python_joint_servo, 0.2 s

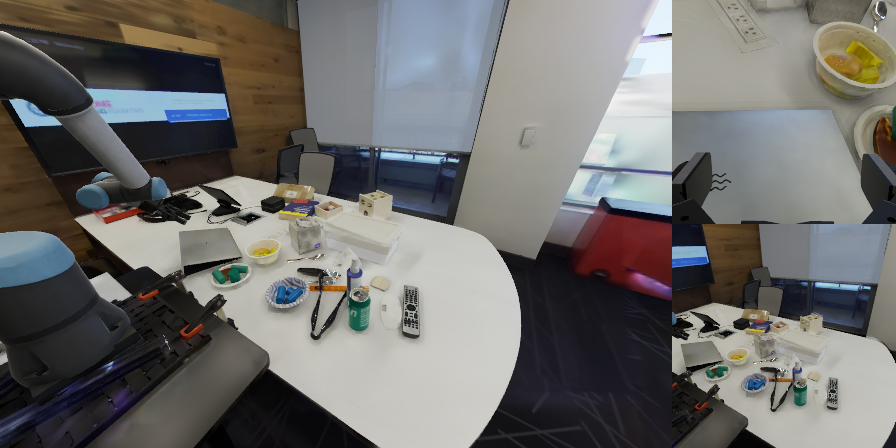R joints -131 -50 106 -142 -139 80, 421 407 194, 54 -53 -66, -55 -81 19, 85. Camera 18 -578 592, 76 46 -46, 51 -86 -3
arm.servo_j([-2.285, -0.868, 1.845, -2.484, -2.428, 1.399])
arm.gripper.move(0.085)

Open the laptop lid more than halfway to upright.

arm.servo_j([-2.097, -0.695, 1.818, -2.617, -2.552, 1.563])
